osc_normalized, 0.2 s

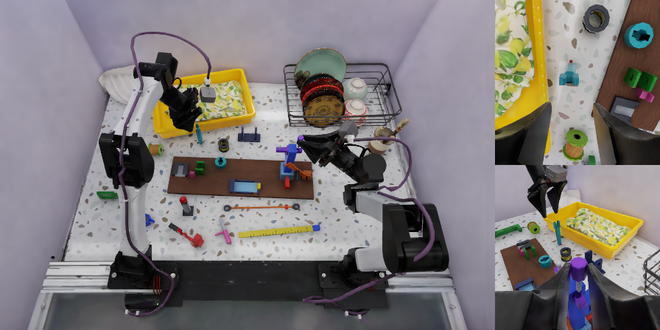R 334 -156 232, 59 79 19, 81 -59 -3, 17. L 464 191 138, 11 -49 -87, -97 -24 1, 46. Camera -159 8 966, 49 -1 -87, 0 -100 1

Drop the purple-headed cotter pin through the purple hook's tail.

[0.000, -0.001, -0.028, 0.000, 0.000, 0.000, 0.96, 0.000, 0.000, 0.000, 0.000, 0.000, 0.000, -0.08]
